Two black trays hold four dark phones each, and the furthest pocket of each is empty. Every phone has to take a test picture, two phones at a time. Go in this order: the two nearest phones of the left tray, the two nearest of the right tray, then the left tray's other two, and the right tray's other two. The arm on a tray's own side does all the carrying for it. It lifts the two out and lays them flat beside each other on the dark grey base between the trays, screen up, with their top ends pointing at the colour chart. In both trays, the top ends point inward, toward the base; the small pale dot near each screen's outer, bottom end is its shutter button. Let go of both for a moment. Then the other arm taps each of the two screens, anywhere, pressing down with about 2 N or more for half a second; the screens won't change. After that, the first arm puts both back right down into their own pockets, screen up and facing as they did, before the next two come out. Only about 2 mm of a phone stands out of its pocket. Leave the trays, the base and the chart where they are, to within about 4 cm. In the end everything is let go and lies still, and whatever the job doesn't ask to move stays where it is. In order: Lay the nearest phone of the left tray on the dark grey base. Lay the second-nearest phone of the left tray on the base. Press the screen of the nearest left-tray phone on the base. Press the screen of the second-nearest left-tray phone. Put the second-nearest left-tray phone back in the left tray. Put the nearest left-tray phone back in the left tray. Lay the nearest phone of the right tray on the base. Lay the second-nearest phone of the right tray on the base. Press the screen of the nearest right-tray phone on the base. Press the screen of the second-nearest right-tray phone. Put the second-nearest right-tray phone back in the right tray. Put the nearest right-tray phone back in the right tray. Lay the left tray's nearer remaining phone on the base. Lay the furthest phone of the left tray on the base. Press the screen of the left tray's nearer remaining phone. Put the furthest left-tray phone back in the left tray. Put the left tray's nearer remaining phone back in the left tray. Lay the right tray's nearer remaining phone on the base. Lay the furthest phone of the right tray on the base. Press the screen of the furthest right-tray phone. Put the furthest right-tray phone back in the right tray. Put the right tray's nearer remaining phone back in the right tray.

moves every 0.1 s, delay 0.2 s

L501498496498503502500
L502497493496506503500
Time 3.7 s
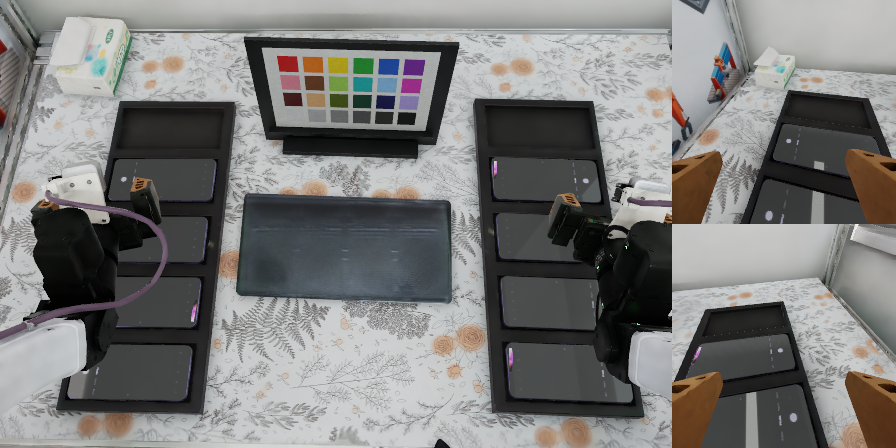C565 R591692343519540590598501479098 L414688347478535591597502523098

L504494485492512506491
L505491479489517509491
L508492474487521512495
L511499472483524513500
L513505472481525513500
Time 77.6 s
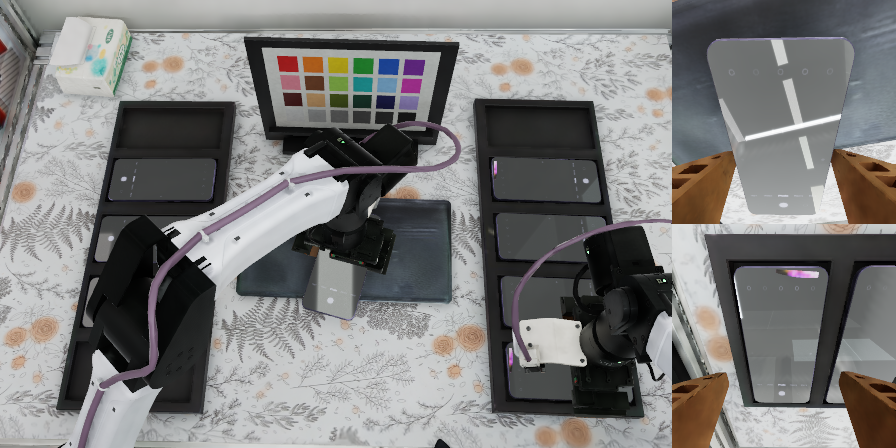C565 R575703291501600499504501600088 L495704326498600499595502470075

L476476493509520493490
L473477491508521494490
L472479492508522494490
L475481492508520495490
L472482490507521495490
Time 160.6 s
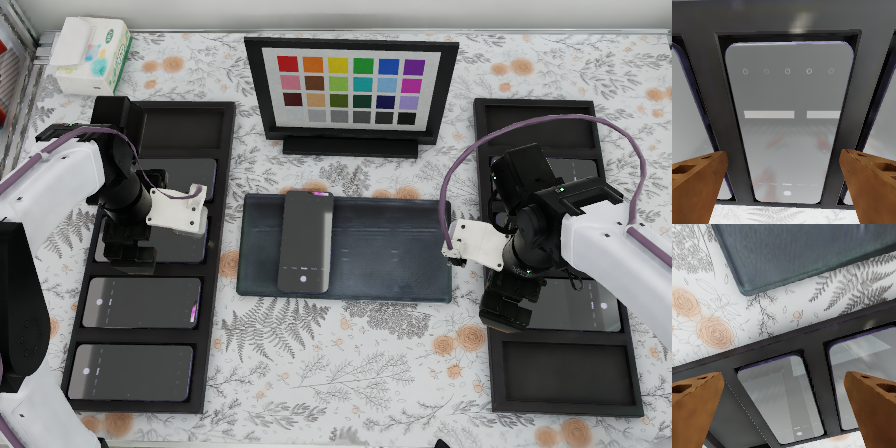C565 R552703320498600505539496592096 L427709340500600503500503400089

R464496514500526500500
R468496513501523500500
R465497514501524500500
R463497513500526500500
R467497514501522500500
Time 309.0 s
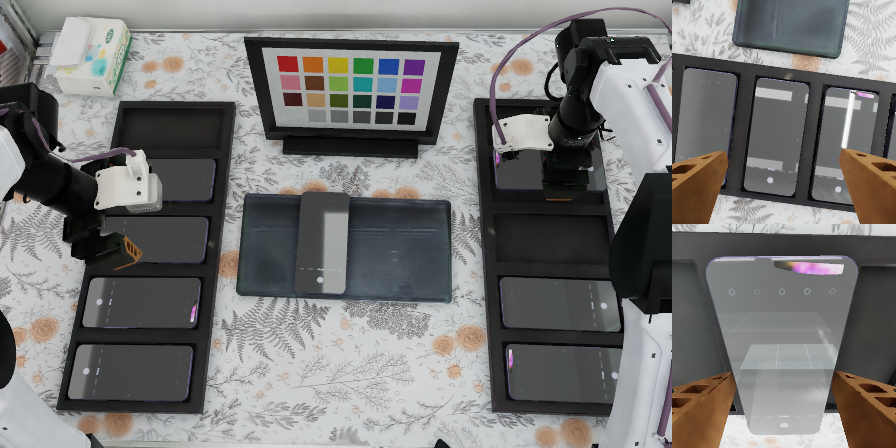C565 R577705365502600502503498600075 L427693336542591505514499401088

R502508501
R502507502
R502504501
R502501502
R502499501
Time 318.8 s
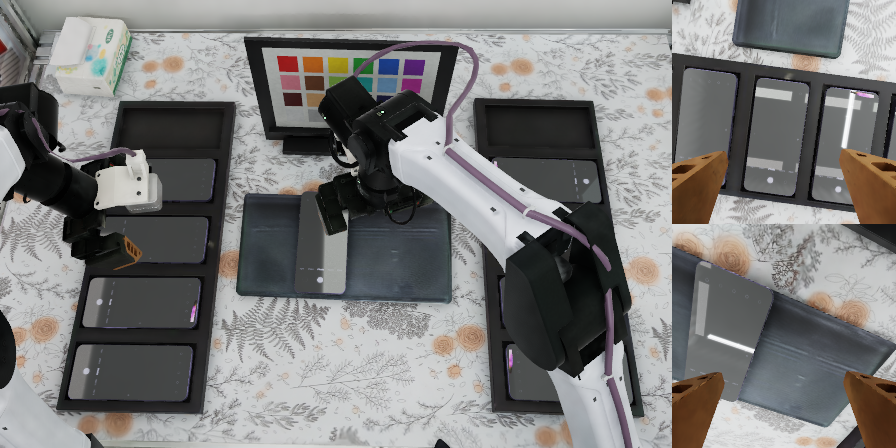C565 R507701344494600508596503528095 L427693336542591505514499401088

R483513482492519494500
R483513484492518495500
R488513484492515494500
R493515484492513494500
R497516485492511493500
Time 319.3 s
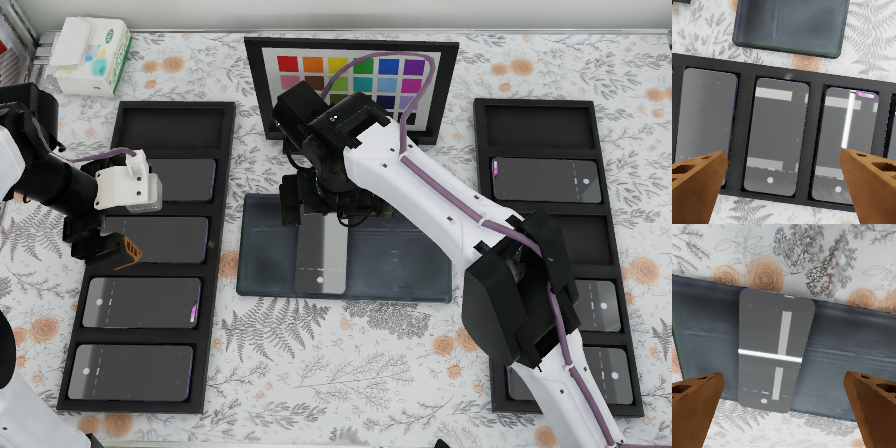C565 R495702343493599507599507508095 L427693336542591505514499401088

R499517485493509493500
R500517486493508493500
R503515485493505493500
R505515487494503493500
R507517488494502493500
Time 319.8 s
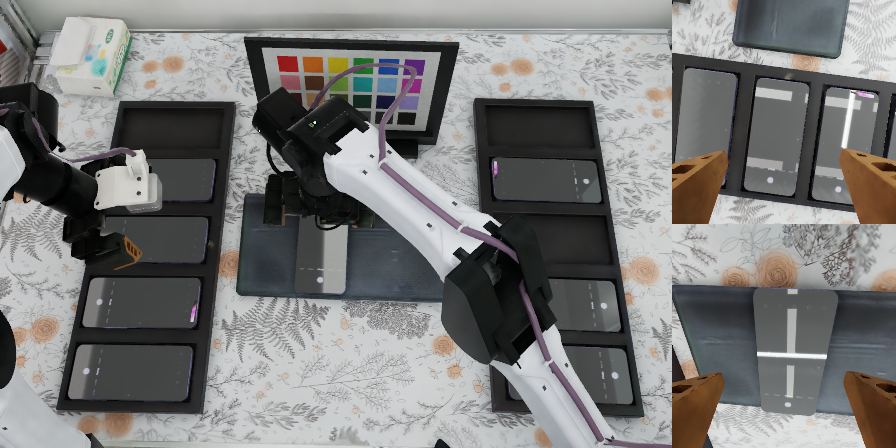C565 R490703341493600506600507497095 L427693336542591505514499401088

R508520488495501493500
R508521488495501493500
R508521488495500493500
R506516491496500494500
R504513492496500495500
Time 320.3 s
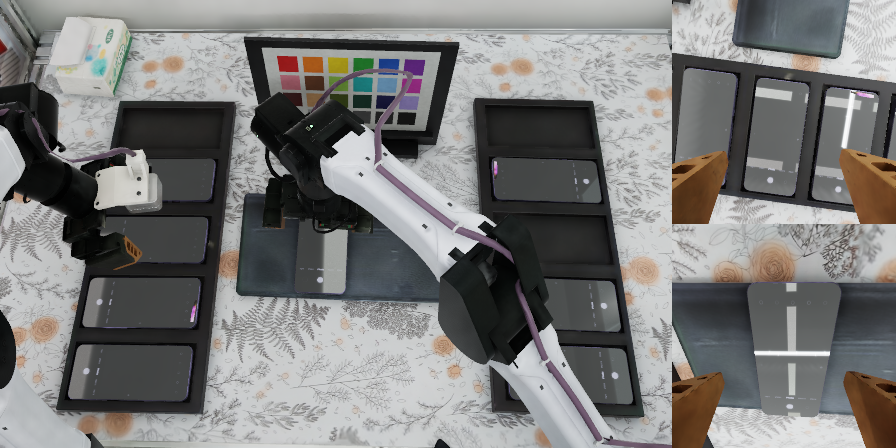C565 R491706340495600503600506495095 L427693336542591505514499401088

R504513492497500495500
R504512493497500495500
R504513493497500495500
R504512493497499495500
R505510494497500496500
R505504496498500497500
R505499498
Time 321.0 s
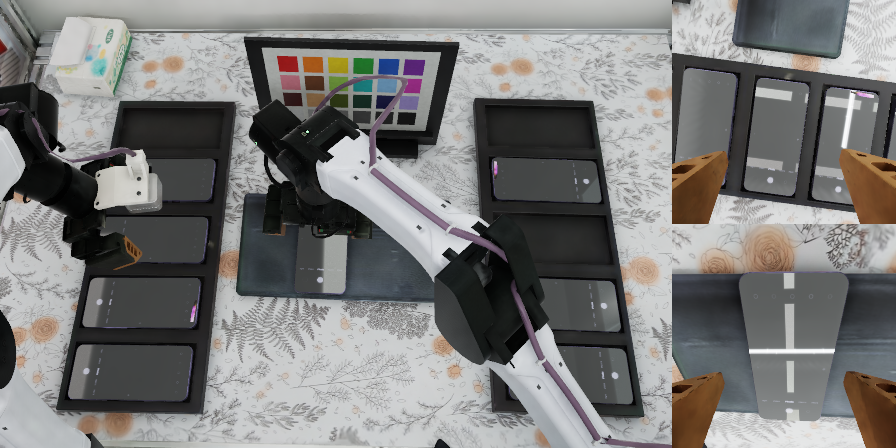C565 R491709339496600501600504496095 L427693336542591505514499401088

R505498498
R504498499
R503498500
R502498501
R501498502
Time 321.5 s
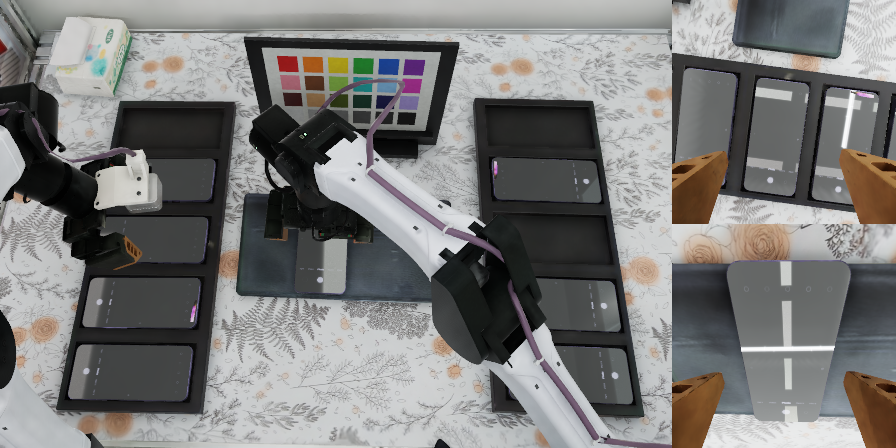C565 R492709338498600500600502495095 L427693336542591505514499401089

R501498502
R500498502
R499498502
R499498501
R499498501
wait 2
R500502501
R500505501500500499500
R500506501
R500509501
R500512501499500498500
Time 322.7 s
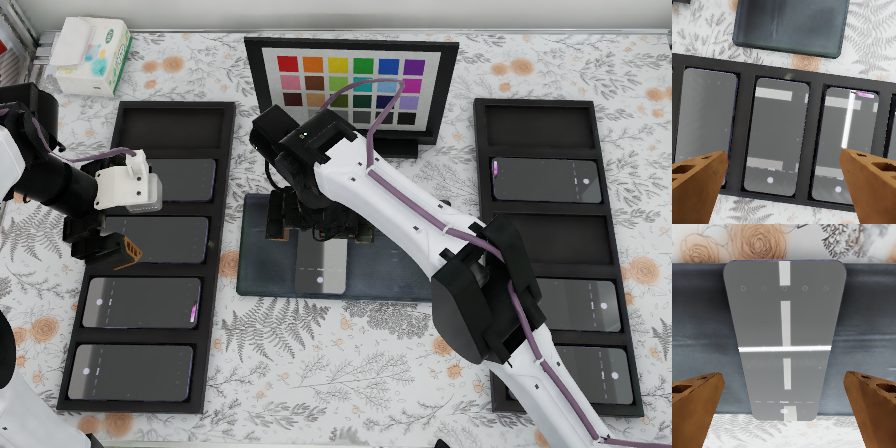C565 R492709338499600500600501495096 L427693336542591505514499401089

R500514500
R500513500
R501510499
R501507499
R501507499
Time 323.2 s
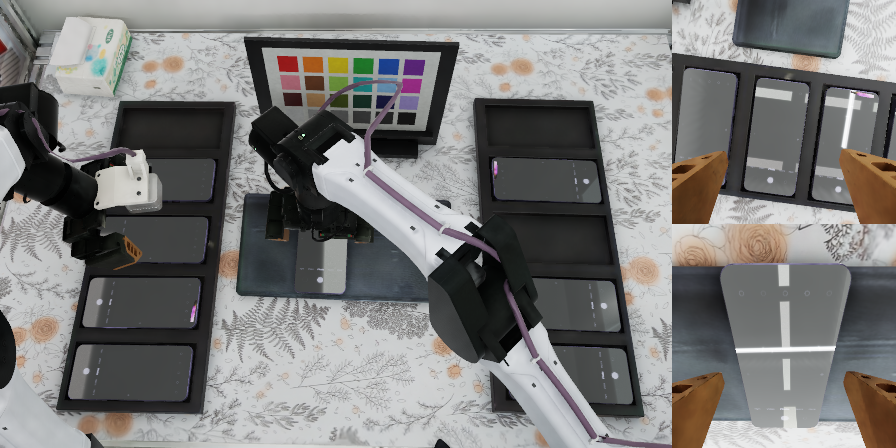C565 R492711338500600500600500495096 L427693336542591505514499401089

R501507499
R501507499
R501507499
R501507499
R501506500
R501504500
R500503500
hold
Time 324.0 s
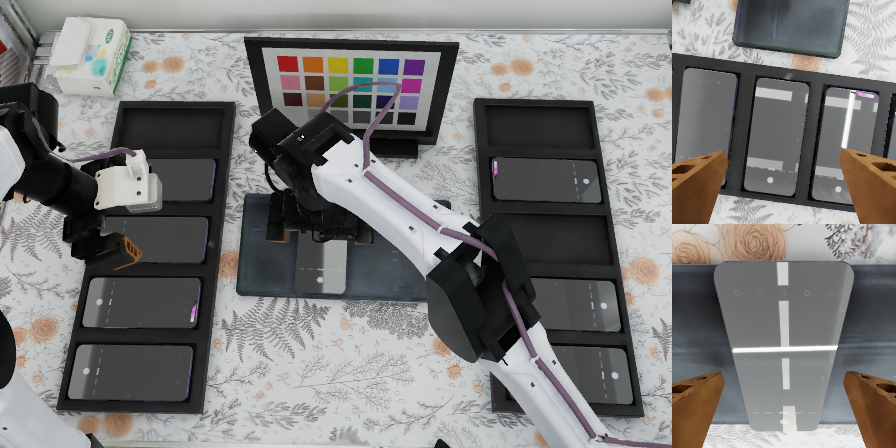C565 R492712338500600499600500495096 L427693336542591505514499401089

hold
hold
hold
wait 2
R499500501501500500466
R500500501500500500466
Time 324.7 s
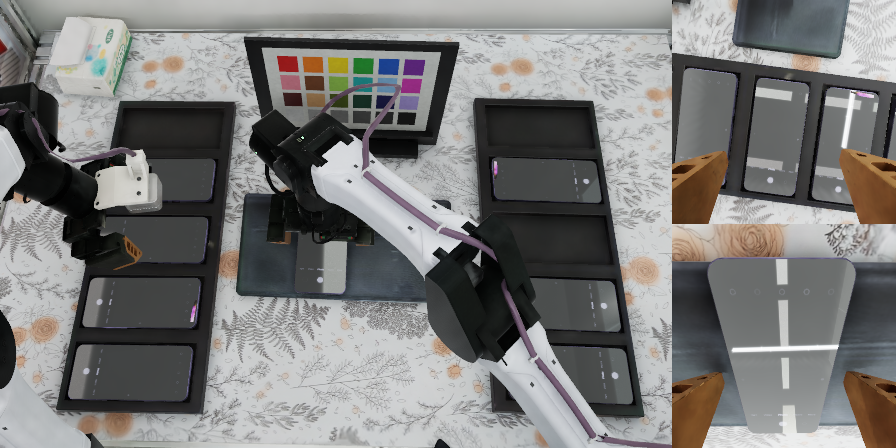C565 R492712338501600499600499495096 L427693336542591505514499401089

R500500500500500500481
R500500500500500500488
R500499500500500500488
R500499500500500500488
R499488502502500502490
R497477503504500504490
R496467504506500506490
R494457505507500508490
R502454506507496507490
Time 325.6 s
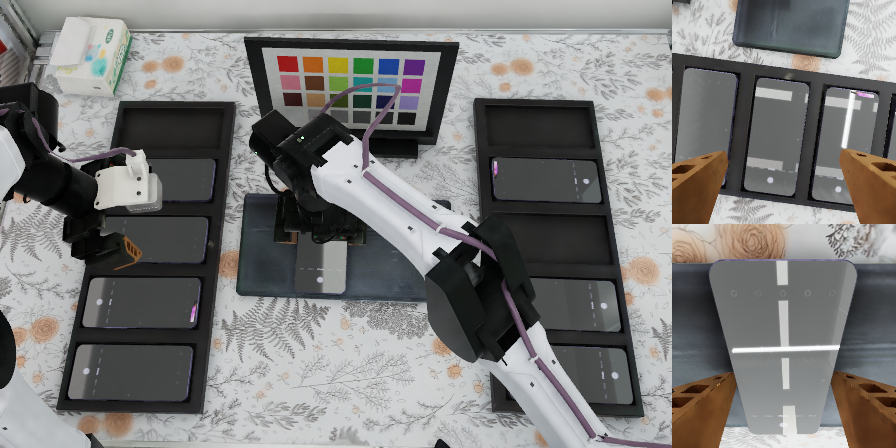C565 R492712338500600499600500495075 L427693336542591505514499401089

R509452506507493507490
R522450505507485506490
R532449508507479506490
R525452512508481507490
R526456513508478508490
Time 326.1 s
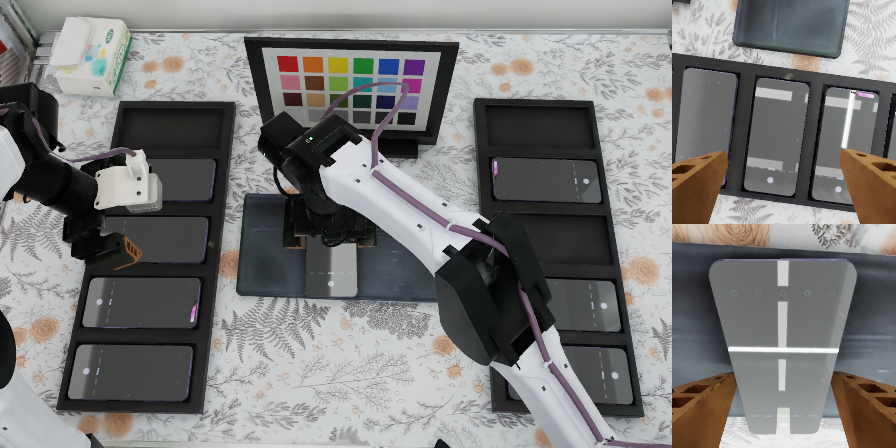C565 R499710336502600498600498504075 L427693336542591505514499401089

R527461511508475507490
R521465506507478507490
R523464508507476507490
R526464510508474507490
R520465508507478507490
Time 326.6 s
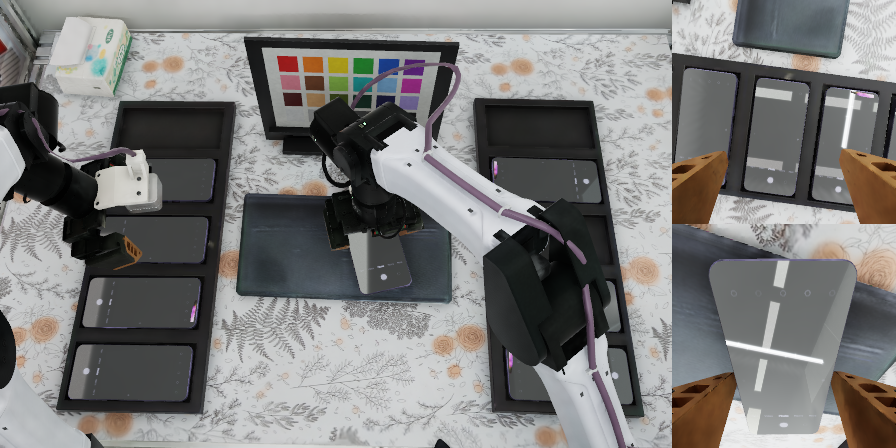C565 R513707337502600497597499526075 L427693336542591505514499401089

R525465508507476507490
R527466509507474507490
R521468506507478507490
R525468507507476507490
R527469507507474507490
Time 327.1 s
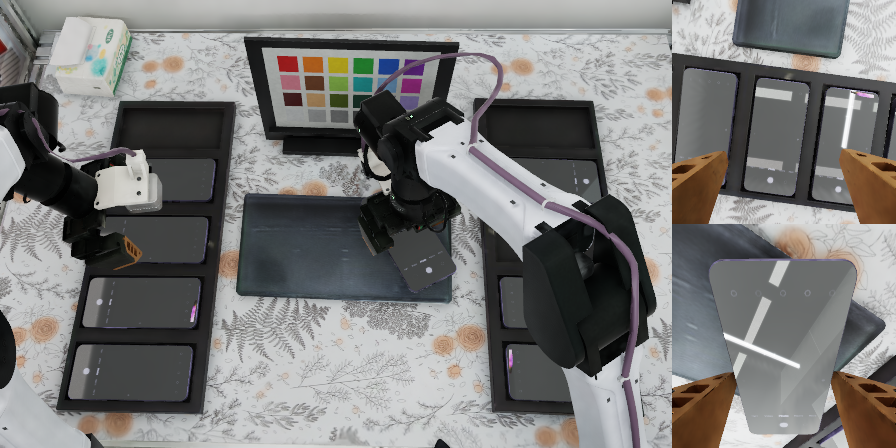C565 R526706338503600496587500549075 L427693336542591505514499401089

R521469506507477506490
R525469507507476506490
R528470507508474506490
R522471505507478505490
R527471506507476505490
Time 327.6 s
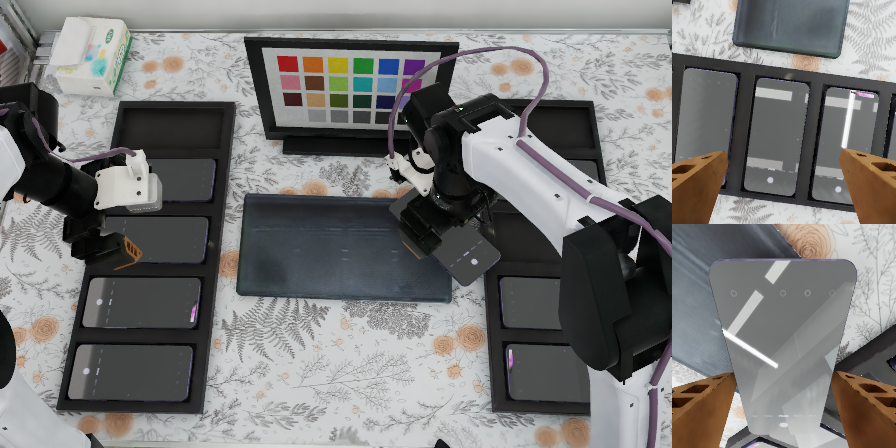C565 R538705338503600496573501568075 L427693336542591505514499401089

R529471507508474505490
R523473504507477505490
R528472505507476504490
R530473507508473504490
R523474505507477504490
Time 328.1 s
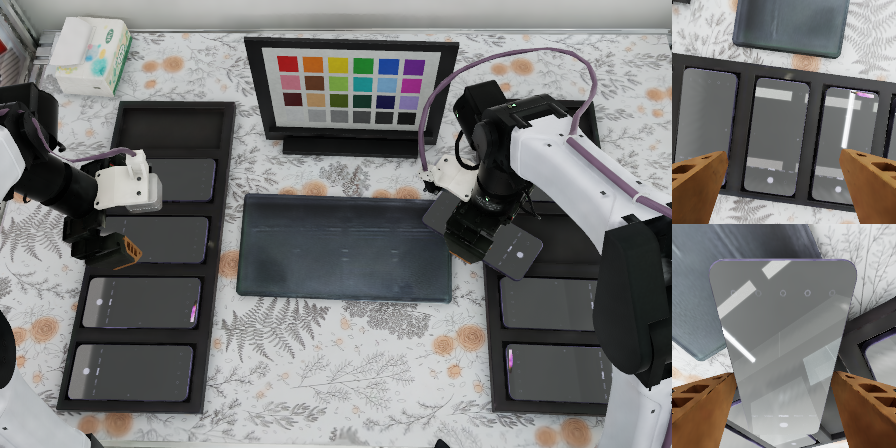C565 R551704339502600496556502583075 L427693336542591505514499401089

R529475505507476503490
R531476505508473503490
R524476504508477503490
R529477505508476503490
R528478507508475502490
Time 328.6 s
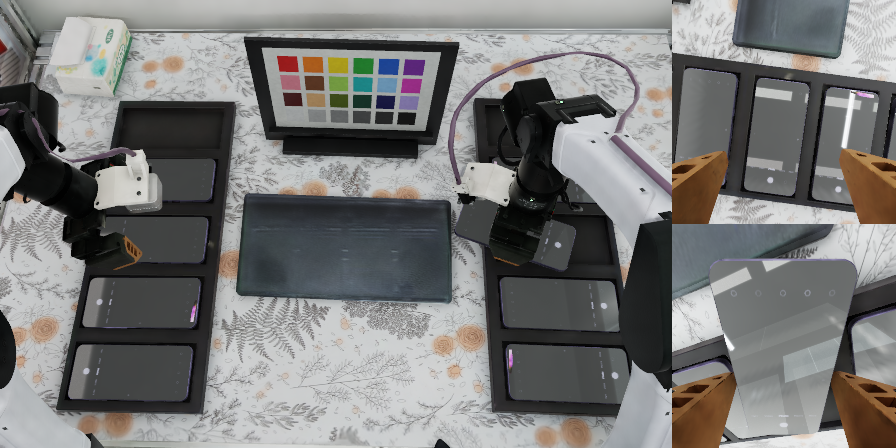C565 R565705338502600495534504594075 L427693336542591505514499401089

R525479505508477502490
R522482505508480502490
R517483505508481502490
R510482506508485502490
R505484507508489502490
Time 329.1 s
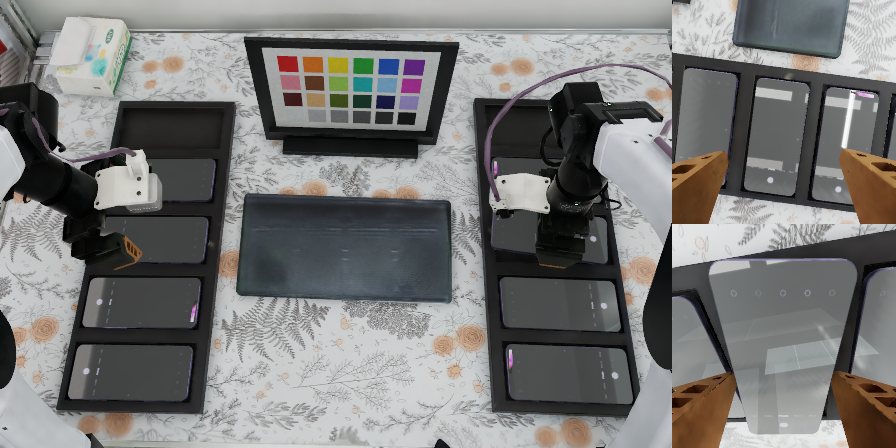C565 R575706338502600495513504599075 L427693336542591505514499401089

R500487506508493502490
R499489505507495502490
R499489505507497502490
R499488507507497502490
R498490506507498502490
